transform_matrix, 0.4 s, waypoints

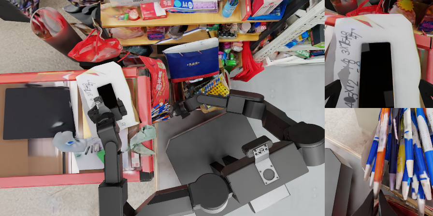R 338 160 243, 1 61 -80, 100 7 6, 6. L 482 421 625, 68 -12 -72, -13 -99 4, 99. Camera 289 255 1654, 7 -4 -100, -43 -90 0
right matrix: -0.089 0.996 0.008 0.338 0.793 0.066 0.606 0.160 0.603 0.061 -0.796 0.243; gripper: 0.006
left matrix: 0.718 -0.131 0.683 0.482 -0.069 -0.991 -0.118 0.421 0.693 0.038 -0.720 0.625; gripper: 0.099

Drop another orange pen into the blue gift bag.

right matrix: -0.102 0.995 0.022 0.346 0.793 0.068 0.605 0.159 0.600 0.079 -0.796 0.248; gripper: 0.000
left matrix: 0.721 -0.141 0.679 0.481 -0.071 -0.989 -0.129 0.420 0.689 0.045 -0.723 0.625; gripper: 0.100
